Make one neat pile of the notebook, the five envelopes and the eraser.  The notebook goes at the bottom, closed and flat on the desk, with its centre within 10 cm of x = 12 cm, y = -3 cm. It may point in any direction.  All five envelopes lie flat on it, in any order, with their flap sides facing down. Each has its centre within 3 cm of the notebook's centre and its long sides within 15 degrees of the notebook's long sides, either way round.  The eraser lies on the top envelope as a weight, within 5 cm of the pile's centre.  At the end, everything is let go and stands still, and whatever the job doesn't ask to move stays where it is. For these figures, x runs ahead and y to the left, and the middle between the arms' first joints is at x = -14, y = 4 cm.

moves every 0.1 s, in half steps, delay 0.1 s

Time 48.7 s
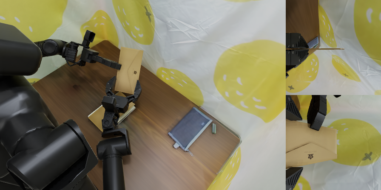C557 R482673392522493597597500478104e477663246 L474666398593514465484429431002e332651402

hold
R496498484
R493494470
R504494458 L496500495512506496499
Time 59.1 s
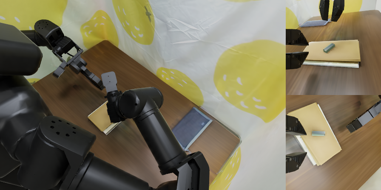C557 R473683351487590542596501529041e520625259 L452686383569561460456579543015e331638412

done
